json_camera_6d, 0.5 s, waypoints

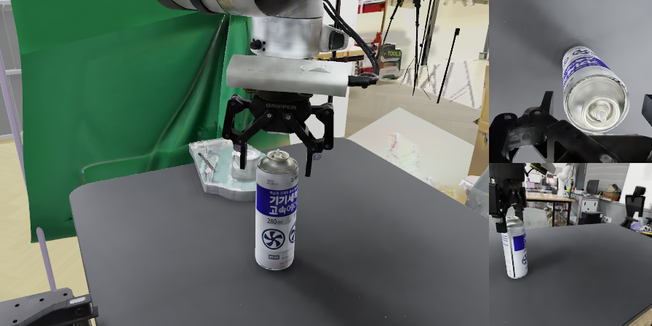R 44 12 638, -3 90 43, -99 -10 13, 88. Camera 442, 0 -90 -43
{"arm": {"position": [0.044, 0.012, 0.638], "rotation": [-0.158, 0.417, -0.895, -0.987, -0.098, 0.128], "gripper": 0.088}}

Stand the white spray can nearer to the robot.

{"arm": {"position": [0.046, 0.022, 0.642], "rotation": [-0.171, 0.425, -0.889, -0.985, -0.074, 0.154], "gripper": 0.088}}
